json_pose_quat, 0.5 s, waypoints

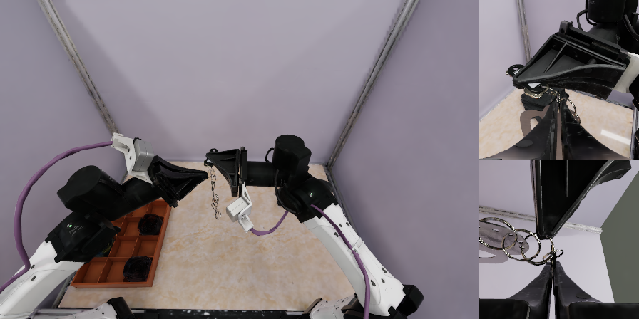R 267 13 518, 4 100 0, -21 1 98, 4. L 225 31 513, 44 -87 22, -90 -44 2, 2. Camera -68 -52 857, 70 -1 -71, 1 -100 2
{"right": {"position": [0.267, 0.013, 0.518], "rotation": [0.087, -0.061, 0.704, 0.702], "gripper": 0.004}, "left": {"position": [0.225, 0.031, 0.513], "rotation": [0.416, 0.534, -0.324, 0.660], "gripper": 0.002}}

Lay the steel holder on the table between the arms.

{"right": {"position": [0.266, 0.007, 0.513], "rotation": [0.072, 0.004, 0.635, 0.769], "gripper": 0.000}, "left": {"position": [0.220, 0.038, 0.521], "rotation": [0.453, 0.447, -0.271, 0.722], "gripper": 0.000}}
